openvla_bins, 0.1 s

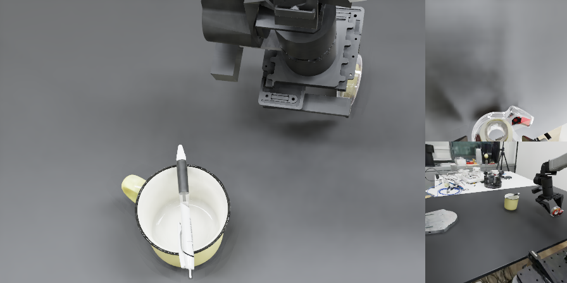R 170 -78 610, 25 16 96, 17 -98 12, 73. Camera 557, 0 -45 -89

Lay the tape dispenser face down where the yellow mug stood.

128 128 130 128 128 128 255
